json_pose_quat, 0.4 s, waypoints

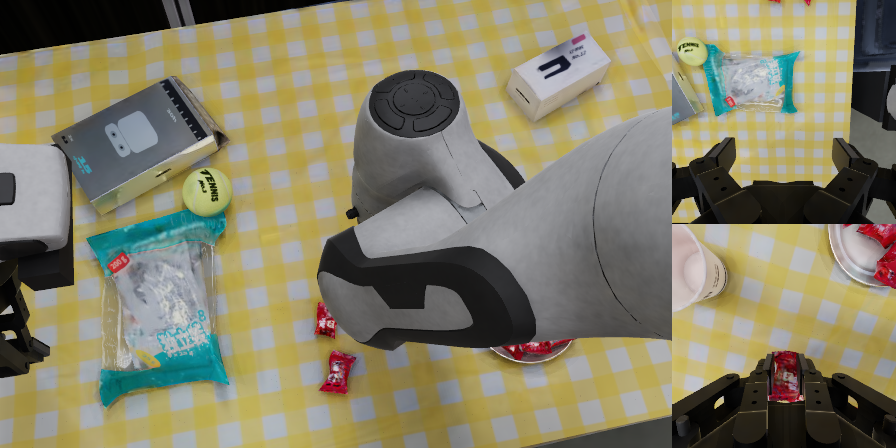R 408 -71 98, 1 0 -100, -95 -30 -1, 20. L 332 252 321, 2 -2 -100, -100 -1 -2, 85. Camera 114 35 880, 40 -6 -91, -16 -99 0
{"right": {"position": [0.408, -0.071, 0.098], "rotation": [0.003, -0.806, 0.592, -0.005], "gripper": 0.020}, "left": {"position": [0.332, 0.252, 0.321], "rotation": [0.001, 0.709, -0.705, 0.012], "gripper": 0.085}}

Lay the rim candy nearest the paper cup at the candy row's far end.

{"right": {"position": [0.446, -0.004, 0.038], "rotation": [0.000, -0.803, 0.596, 0.000], "gripper": 0.000}}
